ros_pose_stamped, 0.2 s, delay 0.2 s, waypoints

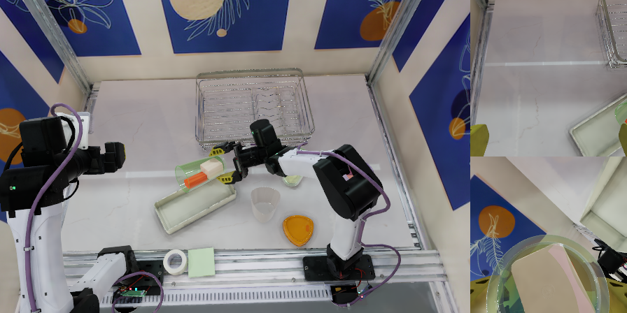R 288 47 129, -5 95 -32, -72 -26 -64, 66. L 220 311 347, 70 -2 -71, -2 -100 1, 92. Camera -169 -18 968, 50 0 -86, -2 -100 -2
right_pose: {position: {x: 0.2883, y: 0.0472, z: 0.1294}, orientation: {x: -0.752, y: 0.304, z: 0.248, w: 0.529}}
right_gripper: {position: 0.0661}
left_pose: {position: {x: 0.2201, y: 0.3111, z: 0.3467}, orientation: {x: 0.926, y: -0.006, z: 0.378, w: 0.009}}
left_gripper: {position: 0.0924}

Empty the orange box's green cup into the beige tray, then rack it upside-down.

right_pose: {position: {x: 0.2737, y: 0.0489, z: 0.1198}, orientation: {x: -0.758, y: 0.308, z: 0.281, w: 0.502}}
right_gripper: {position: 0.0250}
left_pose: {position: {x: 0.2155, y: 0.3124, z: 0.3386}, orientation: {x: 0.934, y: -0.004, z: 0.356, w: 0.006}}
left_gripper: {position: 0.0930}
